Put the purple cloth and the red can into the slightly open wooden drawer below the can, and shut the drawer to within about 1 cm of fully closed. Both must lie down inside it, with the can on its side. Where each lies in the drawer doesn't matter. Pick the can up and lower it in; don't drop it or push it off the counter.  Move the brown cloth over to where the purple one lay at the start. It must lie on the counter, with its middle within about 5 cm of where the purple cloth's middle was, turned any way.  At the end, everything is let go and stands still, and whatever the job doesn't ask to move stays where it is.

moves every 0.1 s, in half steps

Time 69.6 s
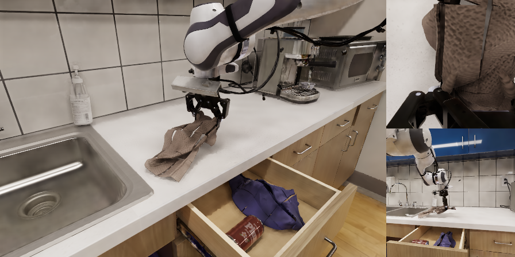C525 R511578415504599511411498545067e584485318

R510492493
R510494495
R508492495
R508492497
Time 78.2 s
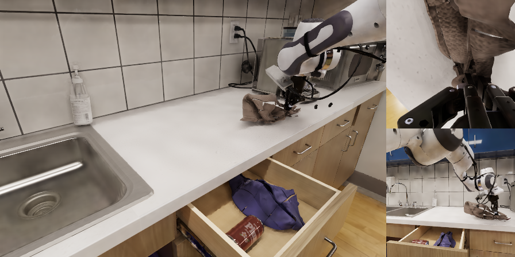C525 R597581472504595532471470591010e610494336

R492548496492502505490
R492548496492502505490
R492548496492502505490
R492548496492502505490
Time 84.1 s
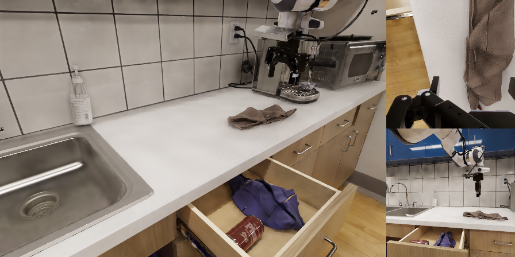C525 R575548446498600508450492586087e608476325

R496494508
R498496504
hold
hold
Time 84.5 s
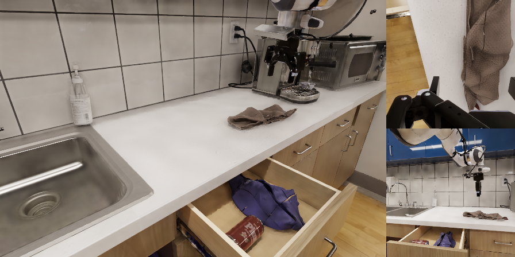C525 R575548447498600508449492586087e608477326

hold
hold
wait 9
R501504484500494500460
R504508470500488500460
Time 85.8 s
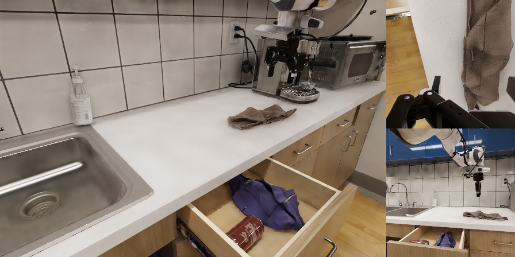C525 R575548447498600508448492585078e608476325

R506514442500478498460
R507518422502470498460
R507516414502470498460
R510516402504466498460
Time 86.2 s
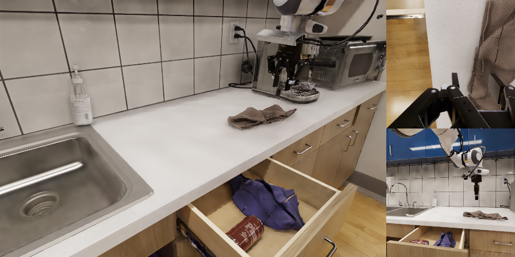C525 R575552439496600506438493578038e610469320

R515518395504464496460
R517520393504464496467
R519522389504462494477
R519522389506460494487
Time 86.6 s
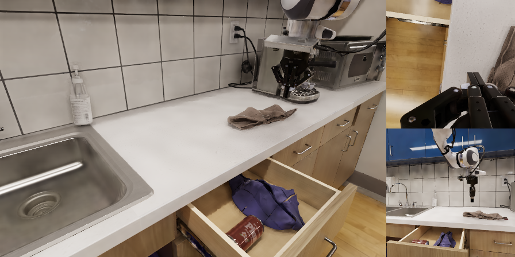C525 R576556425496600504425494566001e612460311

R519522393506460494500
R519520393506460496500
R519520395506460496500
R518520399506462496500
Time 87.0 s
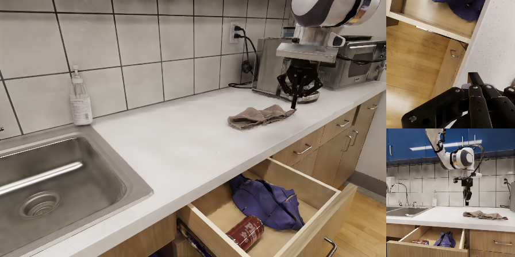C525 R577560411496600502414495550000e615454302

R518520399506462496500
R518520399508460497500
R518520403508460497500
R518520401508460497500
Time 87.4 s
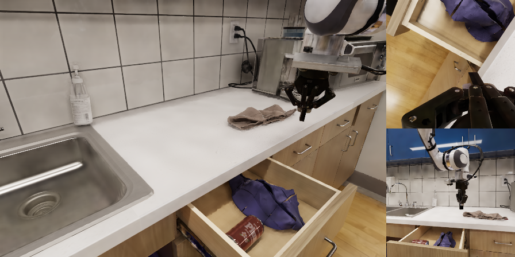C525 R578564398496600501407496535000e618449294

R518520401508460497500
R516518405508460497500
R516518405508460497500
R516518405508460497500
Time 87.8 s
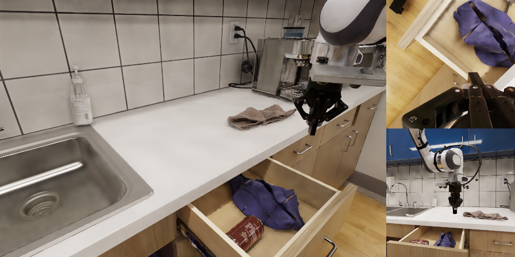C525 R580568384497600499402497517000e621446286

R516518409508460497500
R516520409508460499500
R514520409508460499500
R514518411508460499500
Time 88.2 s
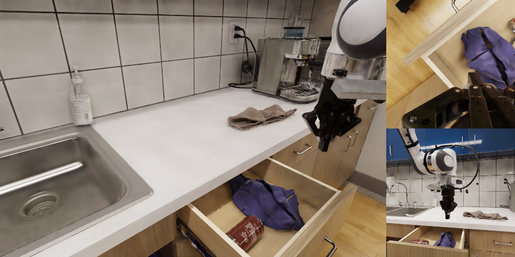C525 R582573368498600498400498496000e624444278

R512518409508460499500
R512518409510460499500
R512518411510460499500
R514518411510460499500
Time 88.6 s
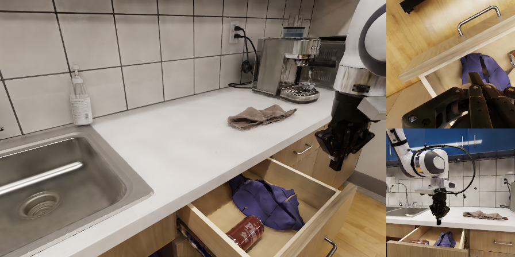C525 R583577354499600497403498477000e627442270

R514518411508460501500
R512518413508460501500
R511524417508460501500
R509530416510460501500
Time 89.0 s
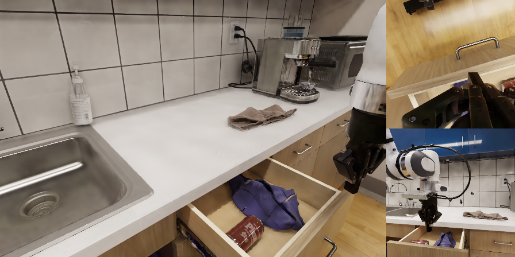C525 R585581340500600496409499459000e630442263

R506528430510466501500
R504542440510470501500
R503554448508472501500
R500548464508478502500
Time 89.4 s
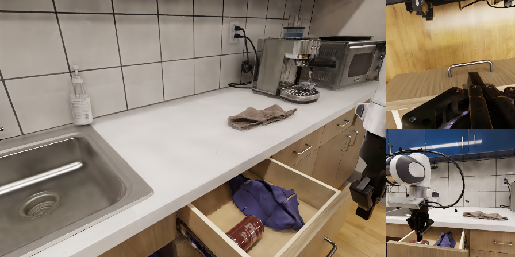C525 R586588330501600498415499447000e631442261

R498562476506484500500
R495576488506488500500
R492578496504490500500
R490590497504492500500
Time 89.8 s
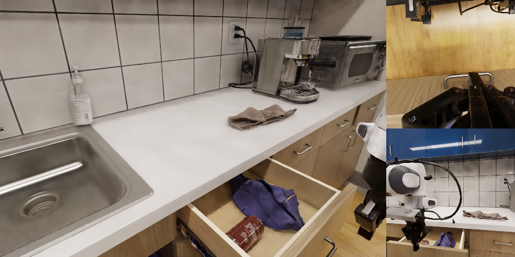C525 R586597327500600499418500443000e626442267

R488598501502494500500
R486596503
R486602503
R482604507
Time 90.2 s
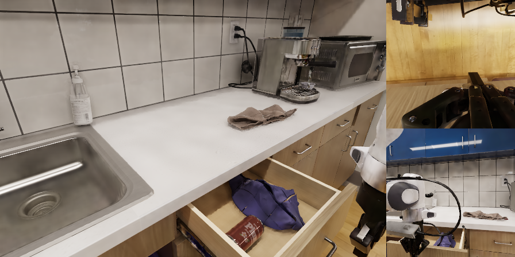C525 R586609325501600499419500441000e617446282

R481594511
R479592513
R479588515
R475576520
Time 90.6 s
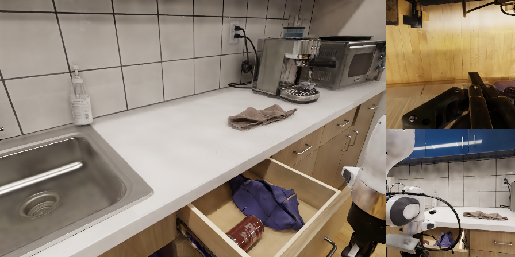C525 R586619325501600498419500441000e608452295

R474562524
R470544532
R466528536506502502500
R457516547508502504500
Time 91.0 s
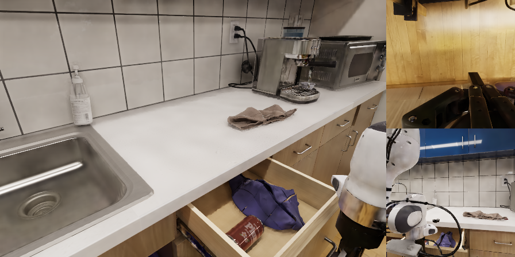C525 R583626328501600498419500441000e602458303

R448510555510500507500
R440506566513500509500
R431506576515500511500
R431506574517500511500
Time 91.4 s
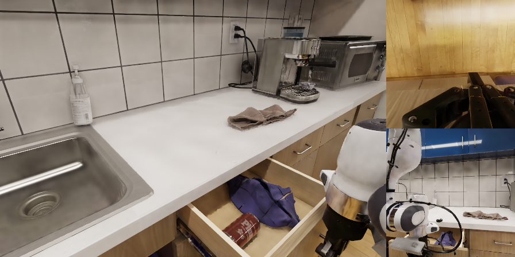C525 R578627334499600501420500441000e600460304

R422504585519500513500
R416504591521500515500
R425504583519500515500
R420504587521500515500
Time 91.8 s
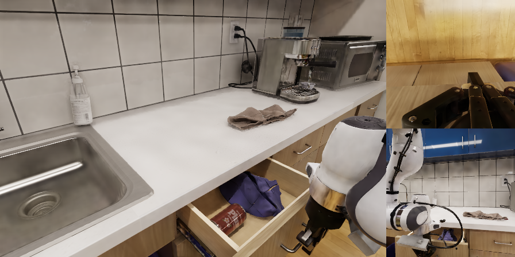C525 R570627343495600507420500440000e598463306

R416502591521500517500
R425502581519500515500
R420502587519500515500
R416502591521500517500
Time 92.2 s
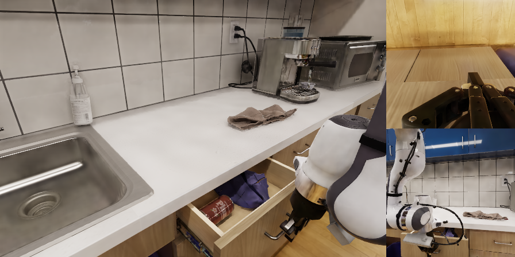C525 R564627351490599513420500439000e596466309

R423502581519500515500
R418500587521500515500
R416500591521500517500
R423500581519500515500
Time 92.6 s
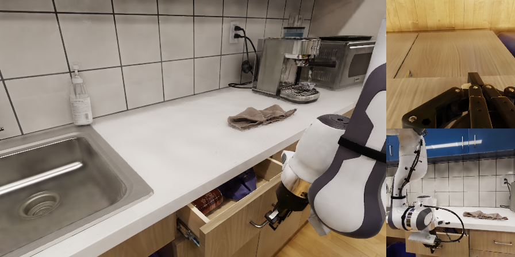C525 R556627360486597519421500439000e593469311

R418500587521500517500
R416498589521500517500
R425498579519500515500
R427498578517500515500
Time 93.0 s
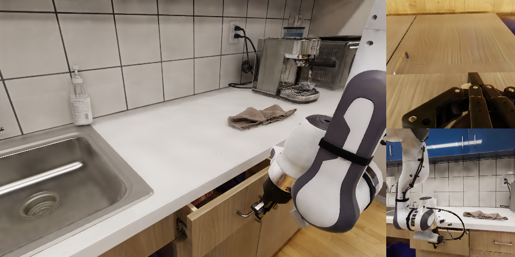C525 R547627370480595525421500438000e591474314

R433498572515500513500
R438498564515500513500
R446498555513500511500
R451496547511500511500
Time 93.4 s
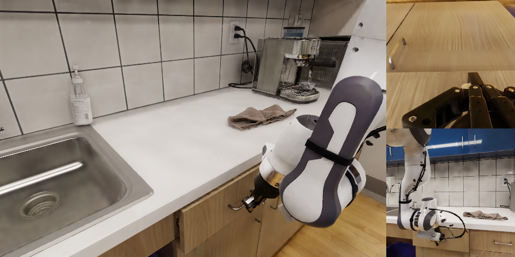C525 R543628376478593528421500438000e589477316

R455496543509500509500
R457494539509500509500
R458494537509500509500
R458494535510500507500
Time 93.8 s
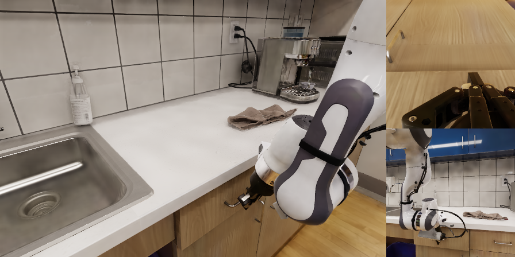C525 R540628379477593530421500438000e588479317

R460494536508500506500
R460494536508500506500
R464494530508500506500
R468494526506500506500
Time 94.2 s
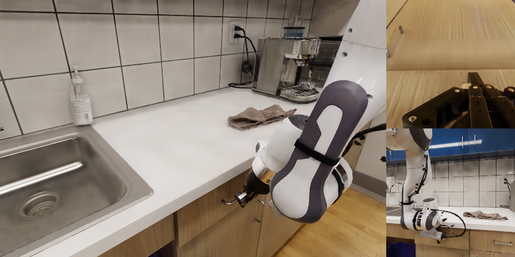C525 R538628381476592531422500438000e588480317

R471494522506500506500
R473494518506500504500
R475494518506500504500
R475494516506500504500
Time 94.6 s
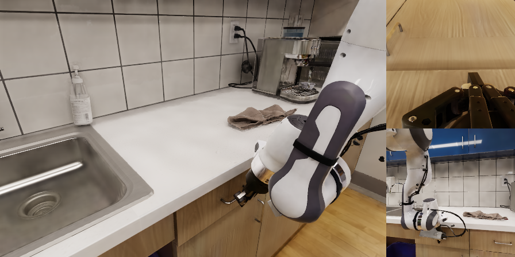C525 R538628382476592531421500438000e588481317

R477494517506500504500
R479494513504500504500
R486494507
R492492507
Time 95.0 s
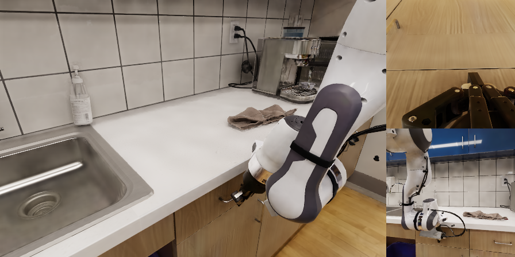C525 R536628383475591532421500438000e587482317

R494492508
R494492508
R498488504
R502486498
R513480485
R526474470
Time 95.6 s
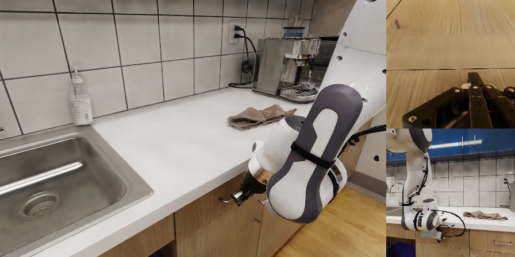C525 R536628383474591533421500438000e587481317

R539464454
R552456441
R563442430494500494540
R571434424489502489540
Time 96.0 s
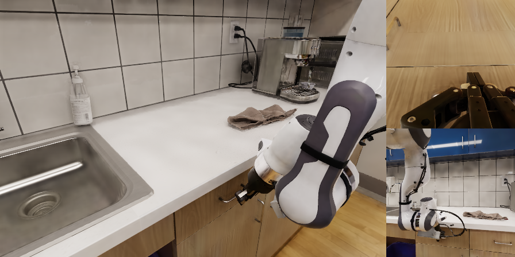C525 R538623380472590535421500438008e588477315

R571416424483502487540
R571408422479502483540
R571398424475502480540
R573394422473500478540
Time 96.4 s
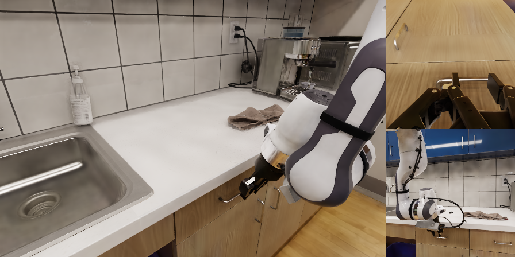C525 R541613376476592531421500439041e594467308

R571396422473500478540
R571404422475500480536
R567428428479500485526
R560450434481500487517
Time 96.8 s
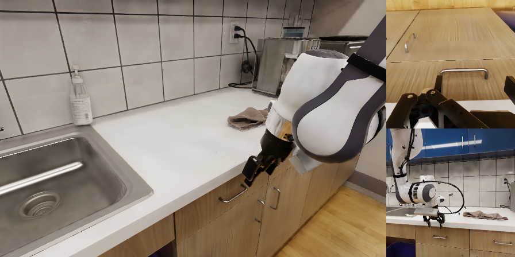C525 R545596371483596523421500439083e604454297

R554478441485500489508
R547498449487500491500
R541508454488498493500
R539512456490498493500
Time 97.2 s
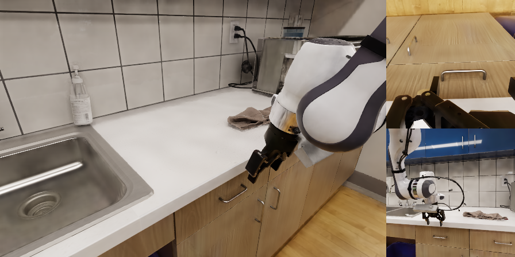C525 R547594369485597521420500440087e607452294

R539512458490498493500
R537510460490498493500
R532506468492498496500
R521498479
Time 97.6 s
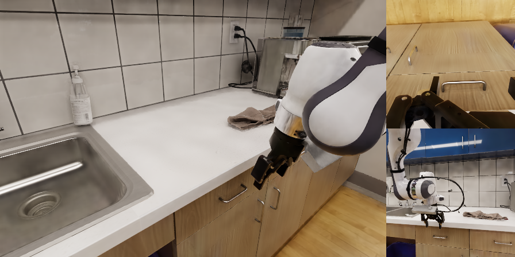C525 R550595365487598517420500440087e608451293

R511494489
R504496494
hold
hold
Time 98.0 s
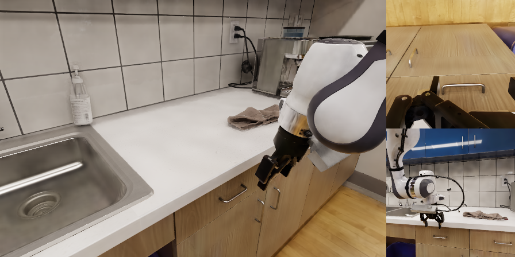C525 R552594364487598517421500439087e609450291

R498504504
R498504504
R498504504
R498504504
R498504504
R498504504
R498504504
R498504504
R498504504
R496502504
R496502506
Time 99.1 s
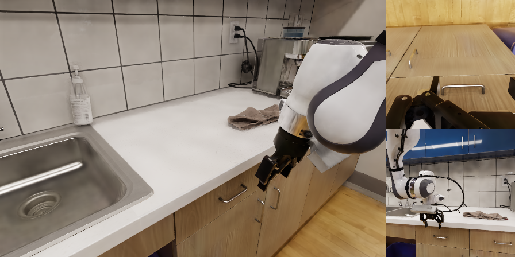C525 R552595364487598516421500439087e609450292

R496500506
R496500506
R498500504
hold
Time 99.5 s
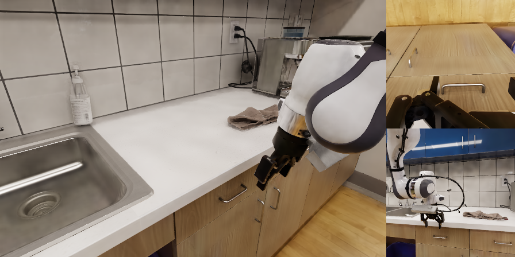C525 R551595364487598516421500439087e609451292

hold
hold
hold
hold
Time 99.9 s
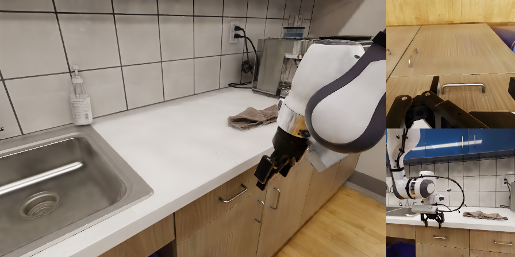C525 R551595364487598516421500439087e609451292

hold
hold
hold
hold
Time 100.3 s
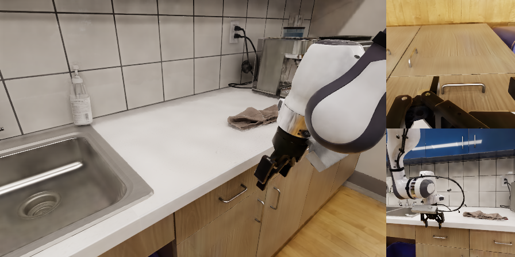C525 R551595364487598516421500439087e609451292

hold
hold
hold
hold
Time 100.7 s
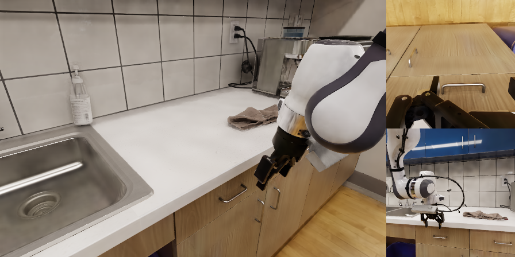C525 R551595364487598516421500439087e609451292

done
